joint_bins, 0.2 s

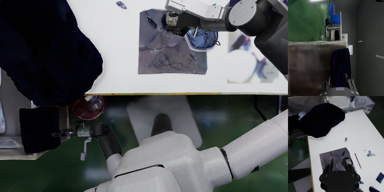R joints 96 76 -80 -108 70 57 35, 453 -197 386, 41 53 -74, 79 -61 0, 33. L joints 22 -4 -18 -83 -128 -46 -37, 209 543 10, 27 95 -14, 4 13 99, 55. Camera 278 -101 1050, -4 11 -99, -34 -94 -9

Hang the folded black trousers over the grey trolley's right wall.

128 128 128 128 128 128 128 124 134 120 137 127 121 125 112 204
